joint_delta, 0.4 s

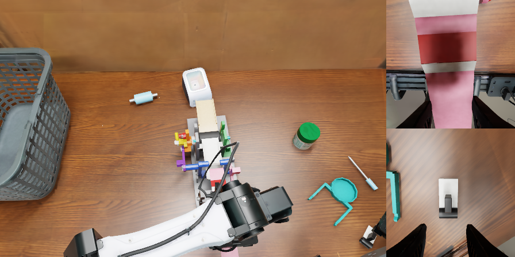R joints -65 84 52 -56 -2 -21, 106 -474 84, 4 -5 -100, -71 -71 0, 41. L joints -69 98 90 -84 3 -75, 99 -39 188, -5 0 -100, 8 -100 -1, 39. Camera 20 36 866, 48 0 -88, -2 -100 -1

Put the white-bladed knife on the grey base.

R501512485527500501501 L500500500500500500461
